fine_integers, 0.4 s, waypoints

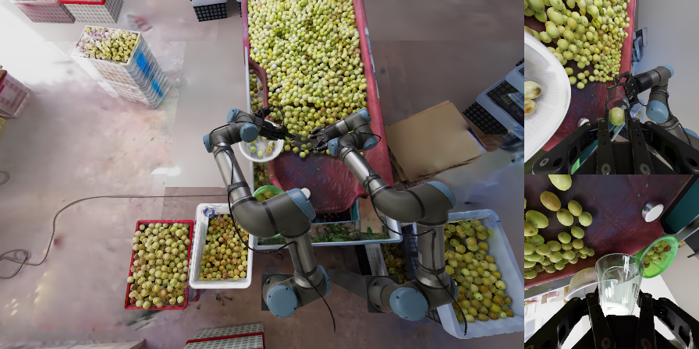R 724 95 234, -31 78 -54, -94 -17 29, 62. L 731 212 321, -3 -84 -54, 0 -54 84, 31. Camera 205 330 1432, 28 1 -96, 2 -100 0
72387,9468,23389,-17582,17220,12215,6170,73133,21213,32140,21468,-141,-275,3145

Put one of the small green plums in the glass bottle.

72385,9469,23378,-17579,17221,12214,2097,73194,20714,32203,21489,-183,-232,3105
